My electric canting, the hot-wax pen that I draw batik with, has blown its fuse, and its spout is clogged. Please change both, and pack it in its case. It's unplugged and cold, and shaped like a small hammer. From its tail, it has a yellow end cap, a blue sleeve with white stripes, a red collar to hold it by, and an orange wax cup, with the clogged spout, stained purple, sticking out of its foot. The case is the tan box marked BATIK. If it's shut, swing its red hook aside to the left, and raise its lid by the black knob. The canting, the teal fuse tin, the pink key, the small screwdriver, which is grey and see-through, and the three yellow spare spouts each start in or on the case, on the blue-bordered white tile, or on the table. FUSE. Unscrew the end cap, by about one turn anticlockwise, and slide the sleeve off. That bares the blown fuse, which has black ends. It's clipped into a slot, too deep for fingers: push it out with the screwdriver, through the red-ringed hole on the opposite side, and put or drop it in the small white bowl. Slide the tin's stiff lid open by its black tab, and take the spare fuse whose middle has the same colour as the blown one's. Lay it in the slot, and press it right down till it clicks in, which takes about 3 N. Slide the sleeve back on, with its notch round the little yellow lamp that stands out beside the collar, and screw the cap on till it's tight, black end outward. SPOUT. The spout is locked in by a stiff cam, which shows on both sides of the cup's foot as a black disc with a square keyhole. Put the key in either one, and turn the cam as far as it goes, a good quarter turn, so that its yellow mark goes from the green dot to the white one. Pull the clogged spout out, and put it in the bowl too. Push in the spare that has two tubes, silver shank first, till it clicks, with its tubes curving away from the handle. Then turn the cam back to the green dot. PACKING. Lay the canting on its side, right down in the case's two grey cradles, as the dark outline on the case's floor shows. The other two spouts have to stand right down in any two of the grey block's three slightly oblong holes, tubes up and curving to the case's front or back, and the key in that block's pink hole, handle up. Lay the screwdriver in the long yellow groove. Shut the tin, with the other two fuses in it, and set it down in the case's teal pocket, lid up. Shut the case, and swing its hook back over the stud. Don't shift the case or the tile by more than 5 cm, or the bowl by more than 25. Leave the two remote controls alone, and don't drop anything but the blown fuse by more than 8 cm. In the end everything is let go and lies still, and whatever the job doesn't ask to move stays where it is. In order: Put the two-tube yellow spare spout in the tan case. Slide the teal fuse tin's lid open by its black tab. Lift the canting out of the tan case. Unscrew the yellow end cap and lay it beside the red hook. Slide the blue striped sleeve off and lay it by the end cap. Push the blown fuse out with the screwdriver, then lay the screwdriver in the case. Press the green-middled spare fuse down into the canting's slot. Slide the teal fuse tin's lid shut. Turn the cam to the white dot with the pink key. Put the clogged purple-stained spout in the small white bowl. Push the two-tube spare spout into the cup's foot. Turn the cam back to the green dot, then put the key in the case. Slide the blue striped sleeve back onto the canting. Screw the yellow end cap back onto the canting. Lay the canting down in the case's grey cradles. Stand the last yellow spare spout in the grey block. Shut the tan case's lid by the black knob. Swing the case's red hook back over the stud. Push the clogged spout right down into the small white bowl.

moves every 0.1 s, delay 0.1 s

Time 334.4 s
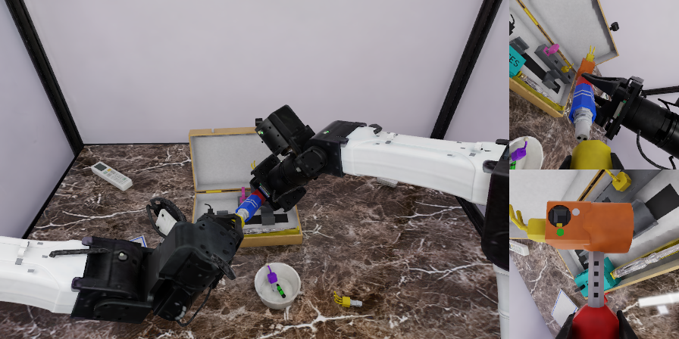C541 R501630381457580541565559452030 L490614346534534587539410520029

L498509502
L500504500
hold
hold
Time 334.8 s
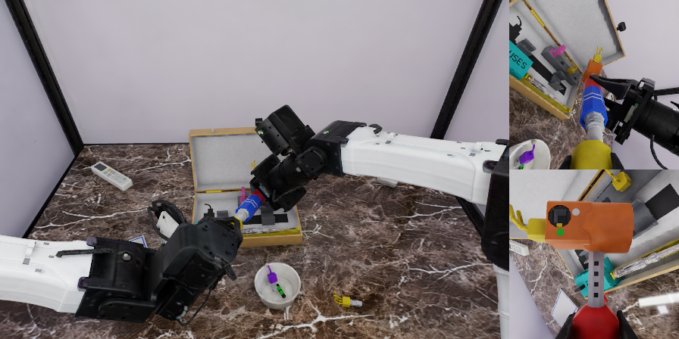C541 R501630381457580541565559452030 L490616347534536587540411521029

hold
hold
L500498501500499501490
L500497502499498501490
L500496503
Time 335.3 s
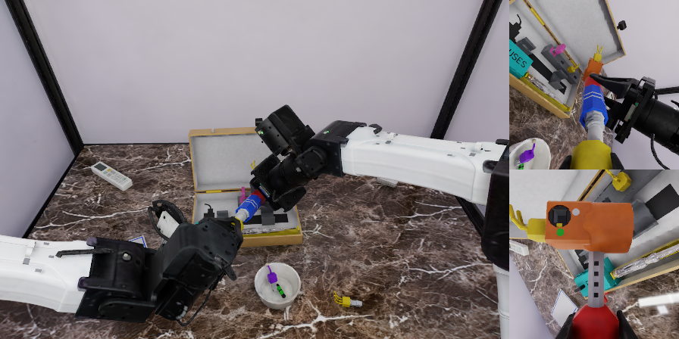C541 R501630381457580541565559452030 L490617347534537587541411522029

L500495504
L501492504
L502492504
L503491503
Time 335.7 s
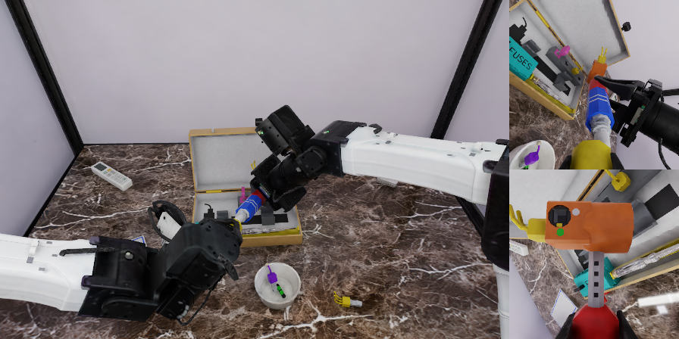C541 R501630380457581541565559452030 L489618347532538587542412523029

L503491502
L504491502
L504491502
R500502500 L503492501
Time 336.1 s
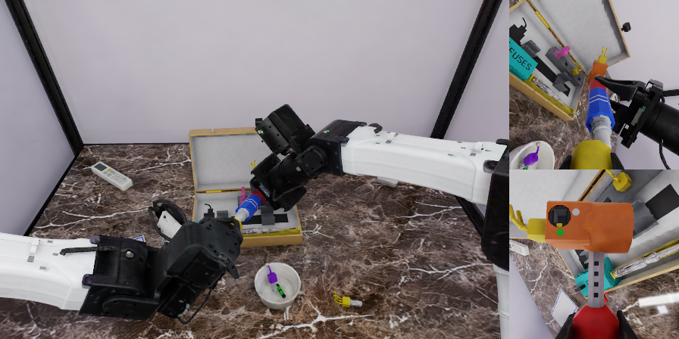C541 R501630381457580541565559452030 L490616348532538587541412523029

L501496501
hold
hold
hold
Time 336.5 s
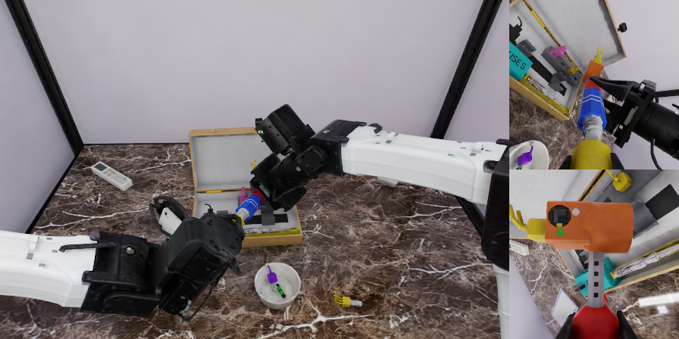C541 R501630381457580541565559452030 L490616348532538587541412523029

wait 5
L501500501
L501500502499500499490
L502500503
L502500503
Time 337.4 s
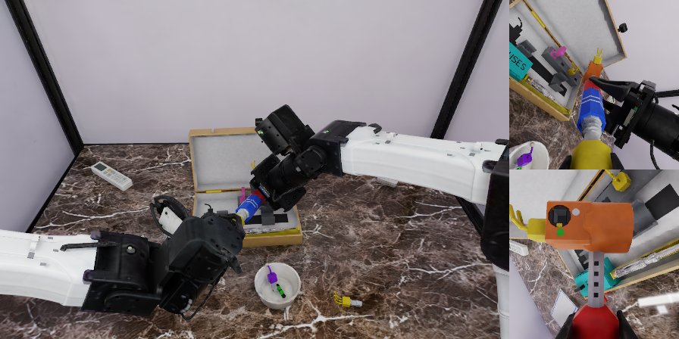C541 R501630381457581541565559452030 L490615349532538587541412523029

L503501502
L503502502
L504502503
L504501504
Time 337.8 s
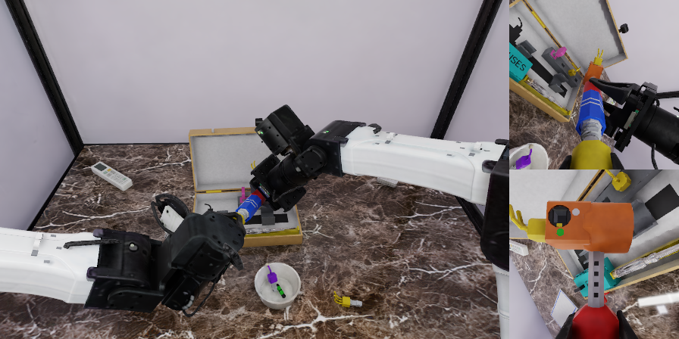C541 R501630381457581541565559452030 L490616350532538587541412524029

L505500505
L505500505
L506499505
L506498504
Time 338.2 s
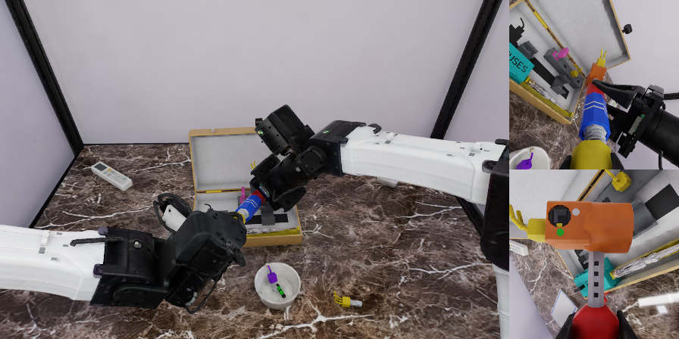C541 R501630381457581541565559452030 L490618351531539587541412525029

L506497504501502499490
L506497504501502499490
L506497503502502499490
L505497502502502499490
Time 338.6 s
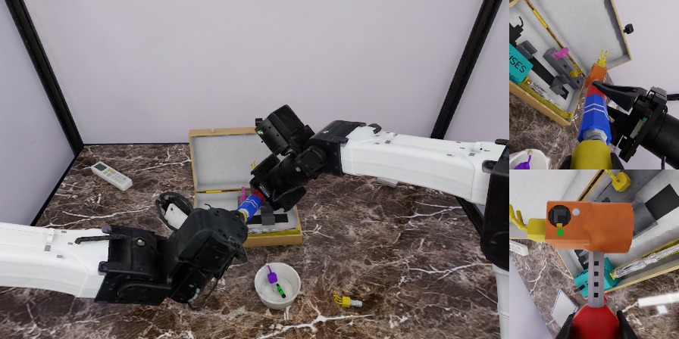C541 R502630381458581541565559452030 L491618352531539587541412525029

L505497501
L504497501
L503498500
L503498500
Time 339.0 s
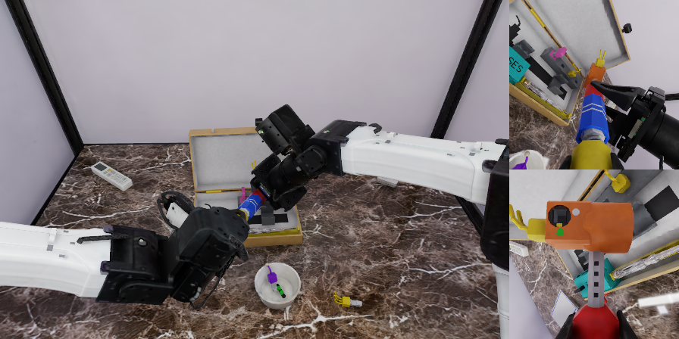C541 R502630381458581541565559452030 L492618353532539587540412525029

L502498500
hold
hold
hold
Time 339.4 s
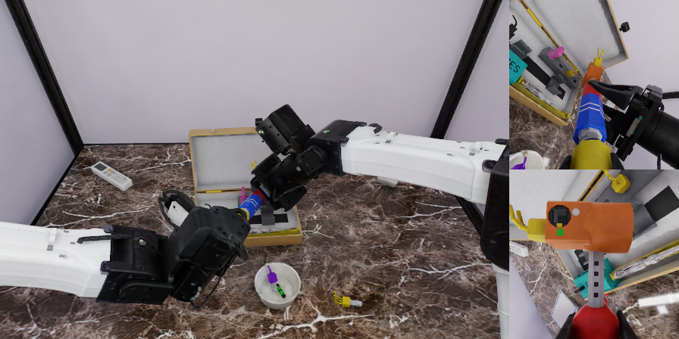C541 R502630381458581541565559452030 L492617353532538587541412523029

hold
hold
L499503500502503506490
L498505501505506513490
L498506502507509520490
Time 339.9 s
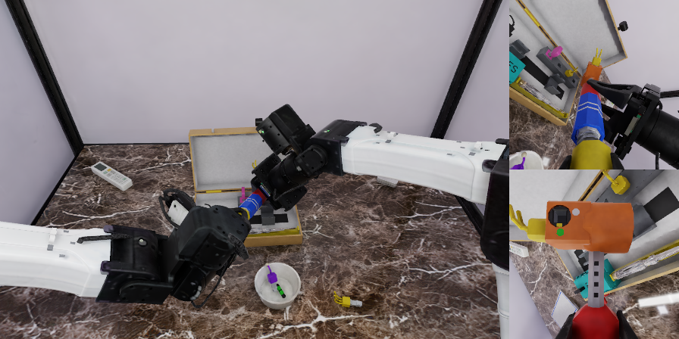C541 R502630381458581541565559452030 L492617353533537587544413521029

L498506502508510524490
L499505503509511526490
L498505503509510527490
L498505504510510527490
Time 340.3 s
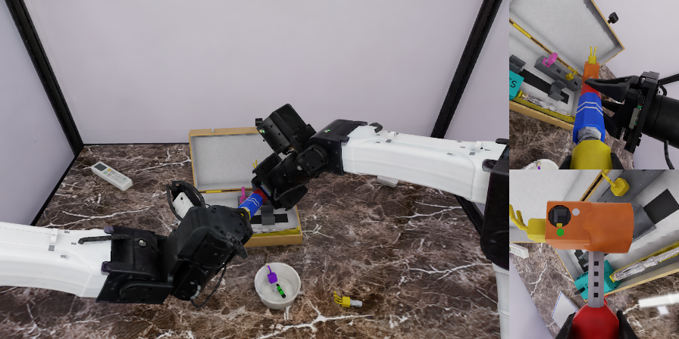C541 R502630382458581542565559451030 L493617354534537586563423509029

R499500498 L499505504510510527490
R499500498 L498505504507507520490
R499500498 L498505503504505514490
R498500497 L498505502502502507490
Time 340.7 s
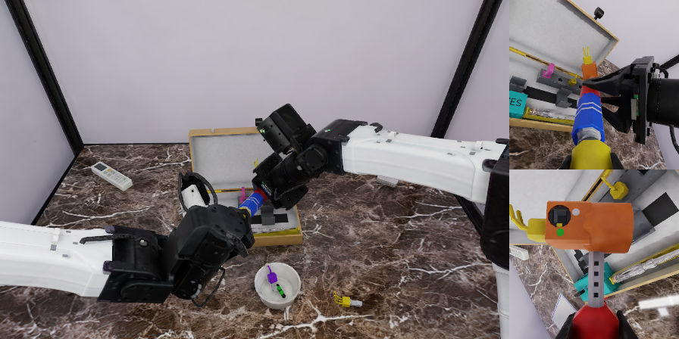C541 R503630382459581542565559451030 L493617354534537586577436497029

R498500497 L498505502501501504490
R498500497 L498504502
R498500497 L498504502
R498500497 L498504502
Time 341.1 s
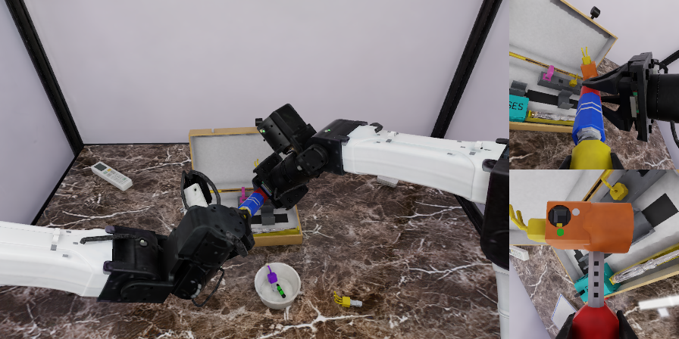C541 R503630382459581543565559451030 L493617354534537586579439495029

R498500497 L498504502
R498500497 L498504502
R498500497 L498504501
R498500497 L498504501
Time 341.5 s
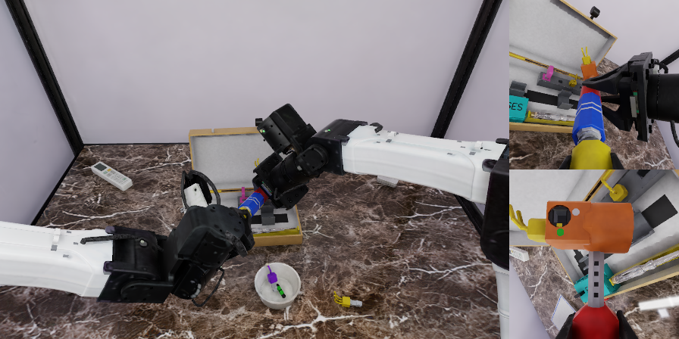C541 R503630382459581543565559451030 L493617354535537586578438495029

R498500497 L498502498497497495490
R498500497 L498501494494494488490
R498500497 L497500492492492481490
R498500497 L496499490490490477490
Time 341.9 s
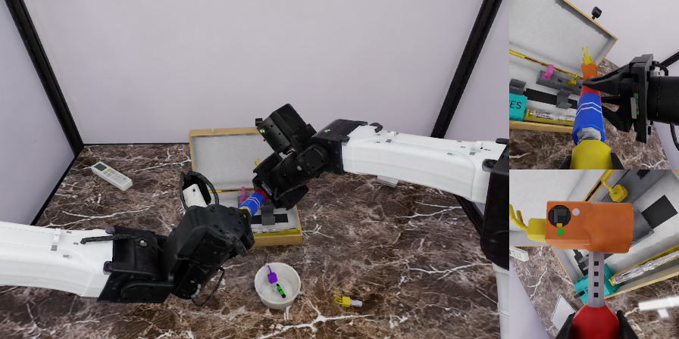C541 R503631382459581543565559451030 L493617354535537586574433499030

R498500497 L495499488489489475490
R498499498 L494497486489489474490
R498499498 L493497484489489474490
R498499499 L492496484489489475490
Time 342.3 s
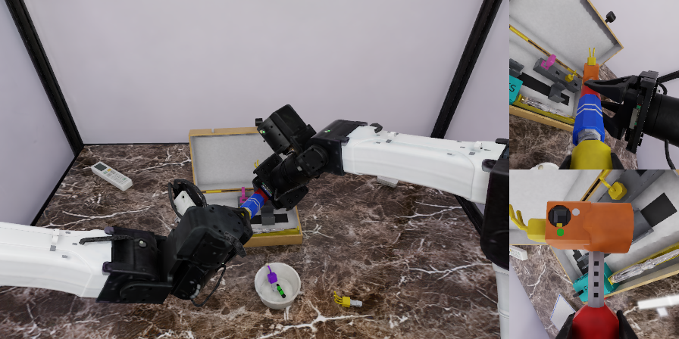C541 R503631382458581541565558451030 L492617354535536586555418513030

L493498488492492482490
R501499502 L494499493495494489490
R503499504 L495499495497497495490
R503499505502502500490 L497499496498498497490
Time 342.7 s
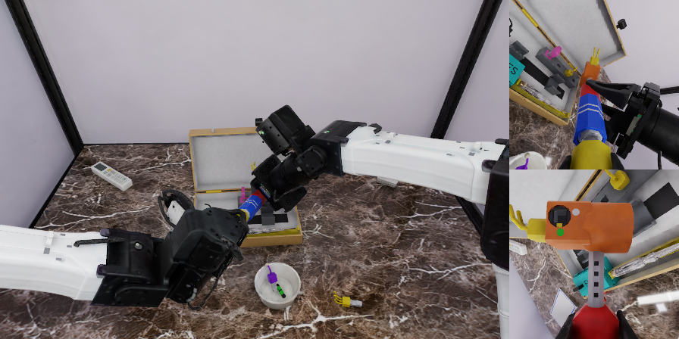C541 R501631380457581540565559452030 L492618353534537586542412521030

R505499506502503499490 L498498495
R505499505502503499490 L498498495
R505499505502503499490 L498498495
R504499505502502499490 L498498495
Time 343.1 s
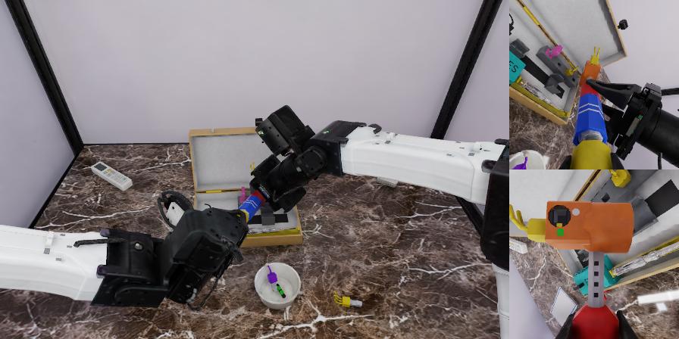C541 R501631380456581540565559452030 L492618353534537586541411521030

R504499505502502499490 L498498495
R504499505502502499490 L498498495
R504499504 L498497495
R504498504 L498497496
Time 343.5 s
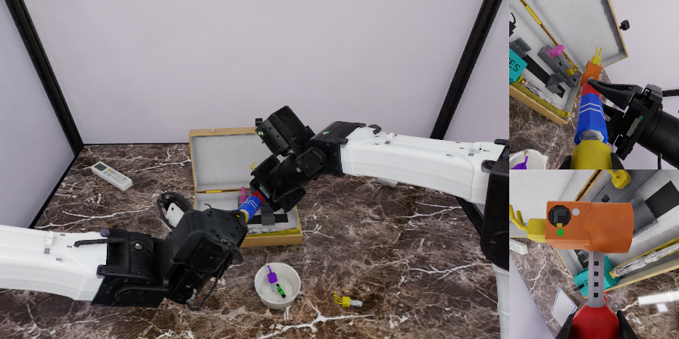C541 R501631380457581541565559452030 L491618352534538586540411523030

R503498503 L498496498
R502497502 L499494498
R501497502 L500494498
R501497501 L500495499
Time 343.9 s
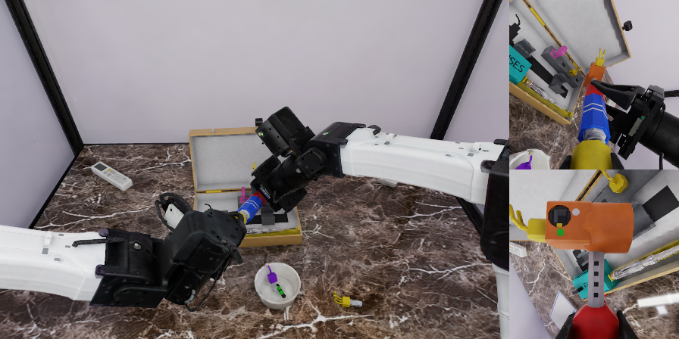C541 R502631381458581541565559452030 L491618352533538586541412523030

R501497501 L501497500
R501497501 L501498500
R501497501 L501498501
R500497501 L501498501
R500498500 L501498501
R500498500 L501498501
R500498500 L501498501
R500498500
hold
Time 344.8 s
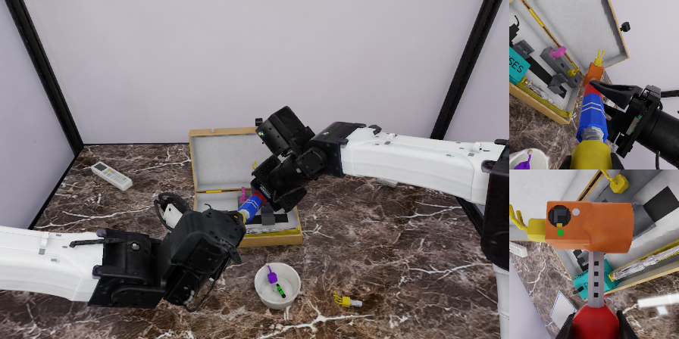C541 R502631381458581542565559452030 L490618352533538586541412523030

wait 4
L502499500
L503499501
L504499501
L505500501500499500490
L504502503
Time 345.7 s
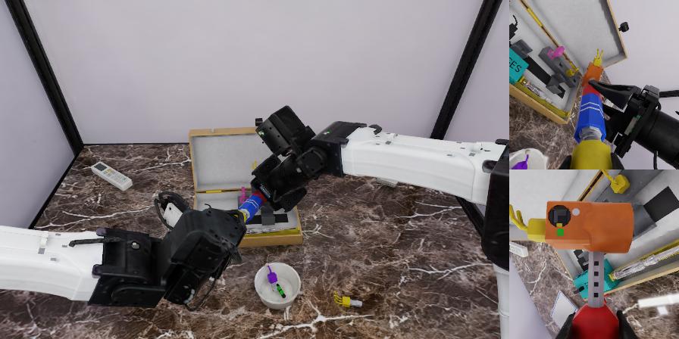C541 R502631381458580542565559452030 L491617352534537587540411523030

L503504505
R500503499 L503506506
R500504499 L504507506
R500504499 L504507505
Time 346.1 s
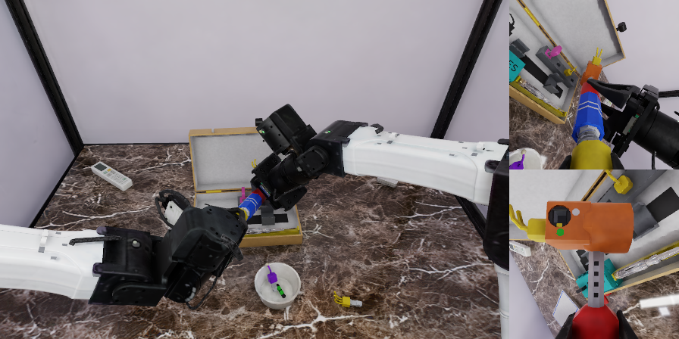C541 R502630381457580542564560452030 L492616352534537587539411523030

R500504499 L503507504
R501503499 L503506504
R500503499 L502506504
R501504500 L502506504
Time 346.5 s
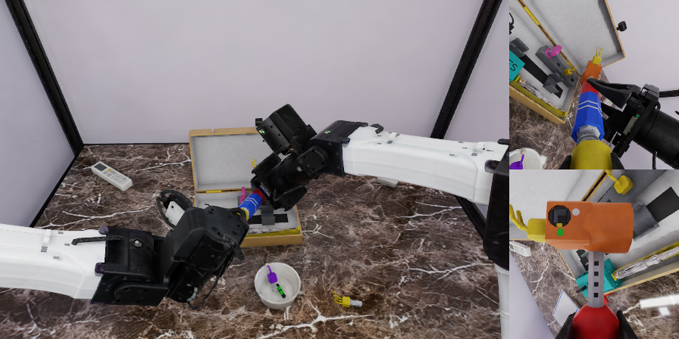C541 R502630381457580542564560452030 L492616352534537587540411523030

R500503499 L502506504
R501503499 L501505503
R500503499 L501503501
R499503499 L500503501
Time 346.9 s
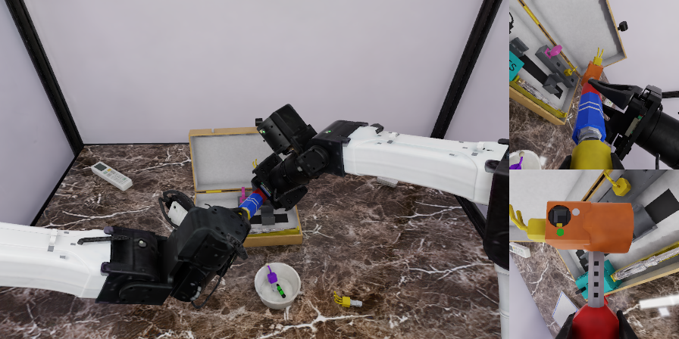C541 R502630381458580543564560452030 L493617353533537587539411523030

R499502499 L500503500
R499502499 L500503500
R499502499 L499502500
R499502499 L499502500
R499502499 L499502500
R499502499 L499502500
R499502499 L499502500
R499502499 L499502500
R499502499 L499502500
R499502499
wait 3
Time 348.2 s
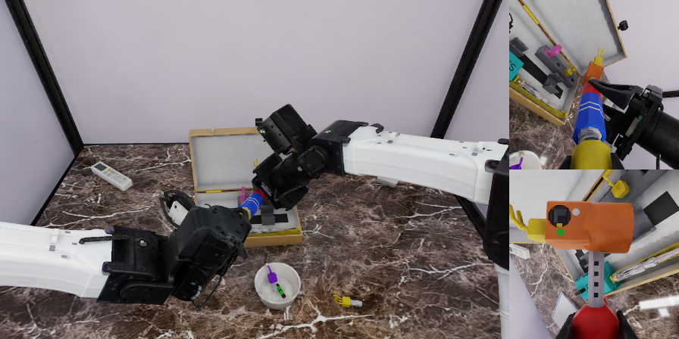C541 R503630382458580543565559452030 L493617353534537587540411523030

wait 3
L499503500503502507490
L498505502506506514490
L498505503509508520490
L499505503510509523490
L499504504511510524490
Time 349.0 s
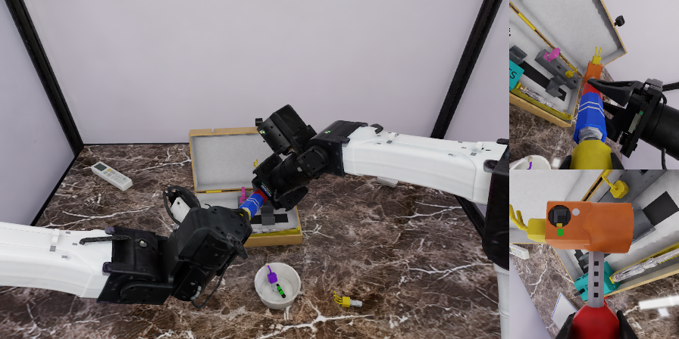C541 R503631382459580543565559452030 L493618353534537586554417515030

L500503505511510525490
R499499499 L500503505511510525490
L501502504511510525490
L501502502508507518490
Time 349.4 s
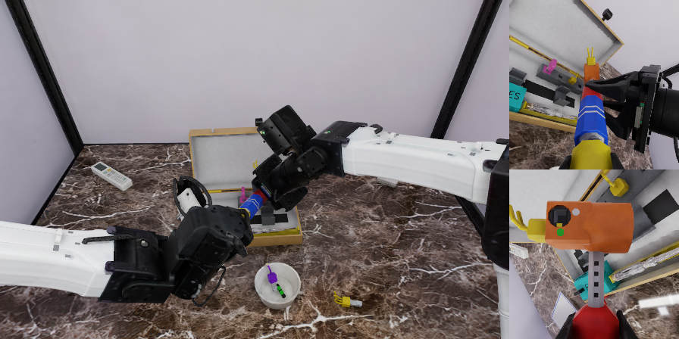C541 R502631381458580542565559452030 L492618355534537586573432501029

L501501502506504511490
L500501502503502505490
R499498500 L500501502
R499498500 L500501502
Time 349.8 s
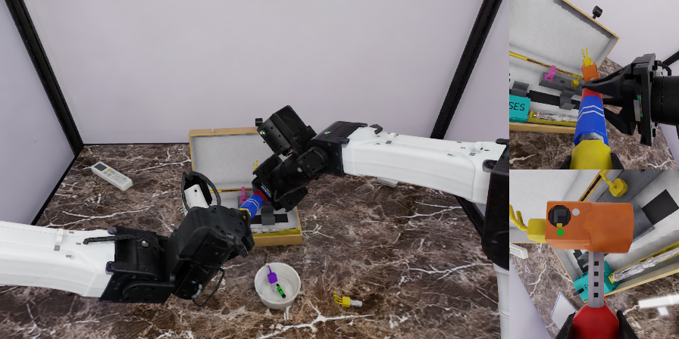C541 R502631381458581542565559451030 L493618355534537586580440495030

R499498500
R499498500
R499498500
R499498500
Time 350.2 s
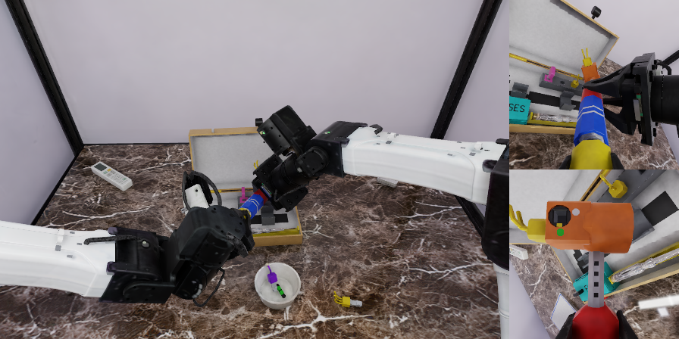C541 R503631382459581543565559451030 L493618355534537587580440495030

R499498499
R498498499
R498498499
R499498499
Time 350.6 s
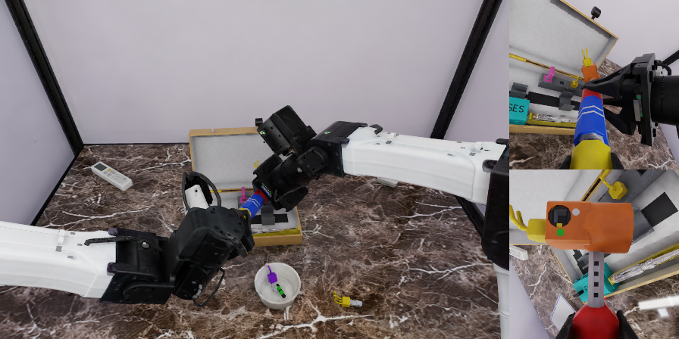C541 R503631382459581543565559451030 L493618355534536587579439494030

R499498499
R499498499
R498498499 L500500501508507519490
R499498499 L500500501515515538490
R499498499 L500500501521522556490
R499498499 L500500501524525565490
R499498499 L500500500526527570490
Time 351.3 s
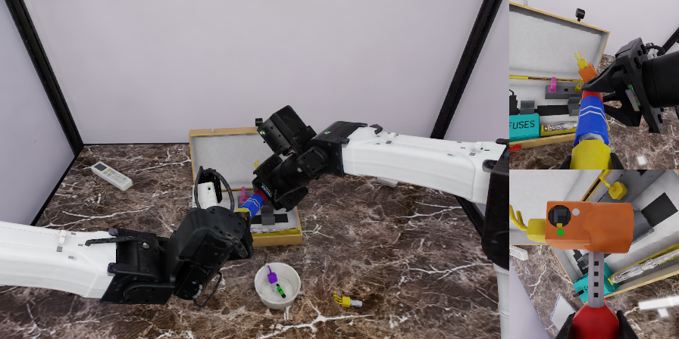C541 R503631382459581543565559451030 L493618355534536587593475474029

R499498499 L500500501527528572490
R498498499 L500500501528529574490
R498498499 L500500500528529575490
R499498499 L499500500528529575490
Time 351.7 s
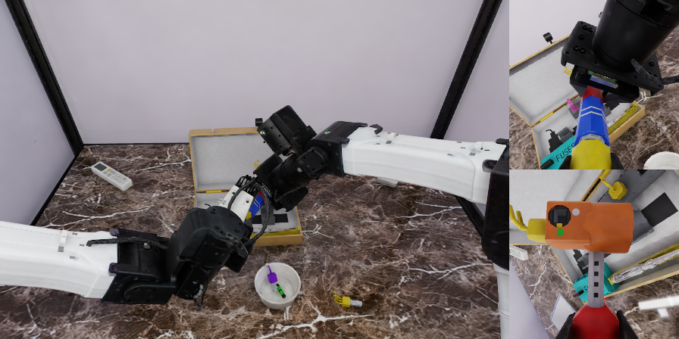C541 R503631382459581543565559451030 L494618355534536587576543452029

R499498499 L499500500528529575490
L499500500527529574490
L499500501527529574490
L499500501527529574490
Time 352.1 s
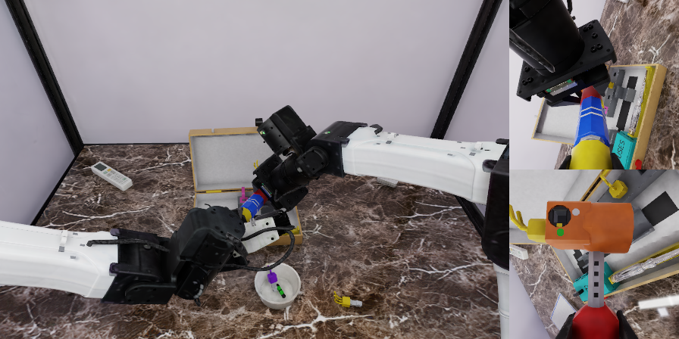C541 R503631382458581542565559452030 L494618355534536587516589457029

L499500501528529575490
L499500501528529575490
L499500501528529575490
L499500500520521555490
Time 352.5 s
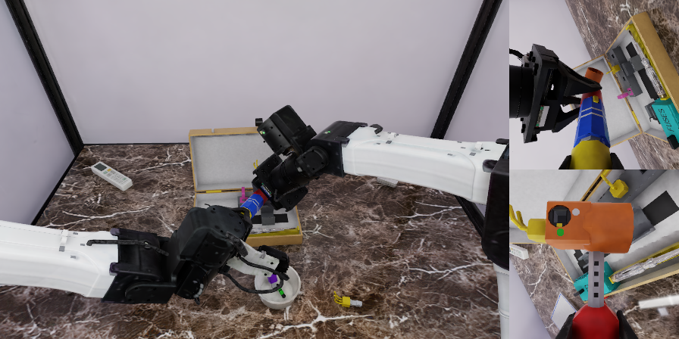C541 R503631382458580542565559452030 L495619355534536587446583487029

L499500500513513535490
L499500500507506518526
L499500500503503510526
L499500499502501506520
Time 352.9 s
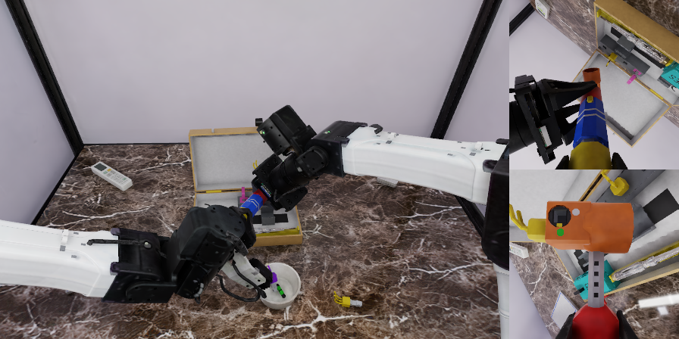C541 R501631379456581540565559452030 L494620356533536587425566501054

R506500508502503499490 L501497496501502503500
R510499513502505499490 L502497495
R510500513503505498490 L502497495
R508500510502504499490 L502497495493493480500
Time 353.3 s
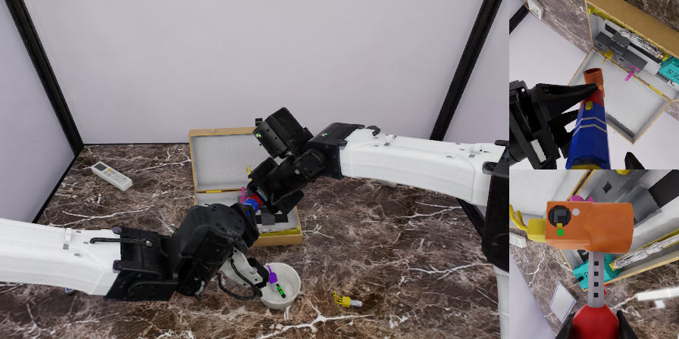C541 R500631378455581538566559453030 L494620357532536588423563502054

R507499510502504499490 L501497497485485460500
R506500508502503499490 L501497497479478442500
R503499505 L501497497475474432500
L502496497473472426500
